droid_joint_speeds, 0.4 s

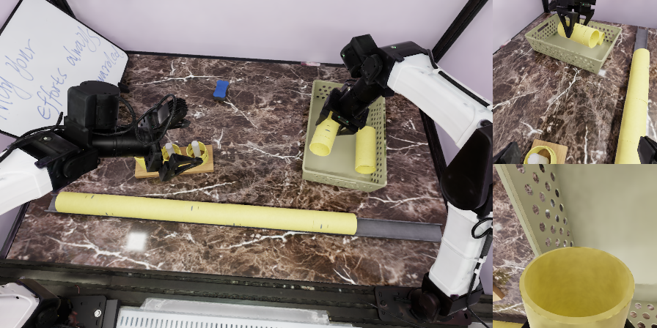R joints 21 124 110 -69 -14 43, 419 -228 114, 5 28 -96, -42 -86 -27, 51. L joints -30 85 59 -10 36 22, 311 104 220, 27 -84 -47, -95 -31 1, 91. Camera 0 5 724, 45 -3 -89, -2 -100 2

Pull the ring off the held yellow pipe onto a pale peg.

[0.17, 0.23, 0.48, -0.26, -0.29, 0.34, 0.89, -0.15, -0.02, -0.04, 0.06, -0.29, 0.00, 0.00]
